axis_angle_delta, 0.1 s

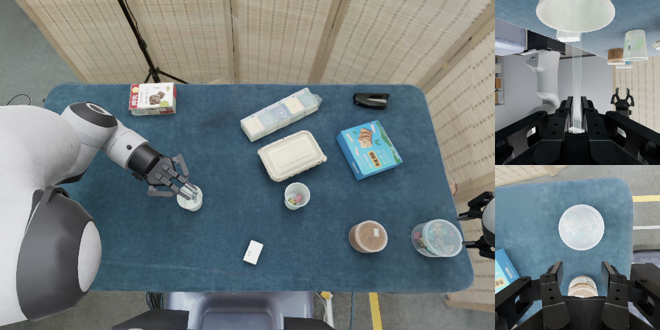R 345 -519 210, 0 0 -100, -100 0 0, 47. L 408 123 172, -49 -85 -20, 87 -50 -1, 11. Camera 244 -36 821, 35 2 -94, 6 -100 0

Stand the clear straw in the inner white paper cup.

right rotation: 0.50 0.62 -0.61 0.1; gripper: 8.5
left position: 0.1 0.1 -1.3; rotation: 0.17 -0.98 0.12 0.3
